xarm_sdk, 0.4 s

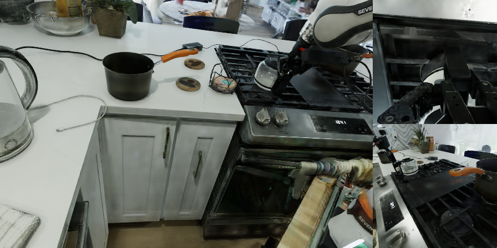R 424 -239 113, 19 -16 -97, 65 76 0, 26. Camera 215 626 469, 45 -64 -62, -74 -66 15
arm.set_servo_cartesian([423.8, -239.2, 113.5, -180.0, 14.6, 139.3])
arm.set_gripper_position(247)

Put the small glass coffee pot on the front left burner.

arm.set_servo_cartesian([427.5, -239.8, 118.4, -180.0, 14.8, 139.4])
arm.set_gripper_position(0)
